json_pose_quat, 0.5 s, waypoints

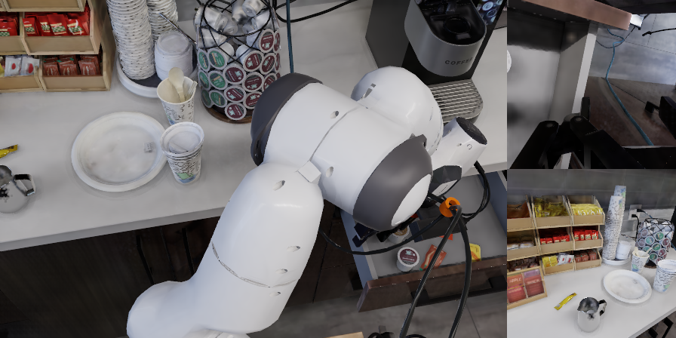R 300 -350 0, -11 41 -90, -25 87 43, 69. Camera -212 -27 1107, 55 -8 -83, -14 -99 0
{"arm": {"position": [0.300, -0.350, 0.000], "rotation": [0.027, 0.136, -0.966, -0.218], "gripper": 0.069}}

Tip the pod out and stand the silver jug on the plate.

{"arm": {"position": [0.344, -0.158, 0.043], "rotation": [0.119, -0.142, -0.939, -0.290], "gripper": 0.068}}
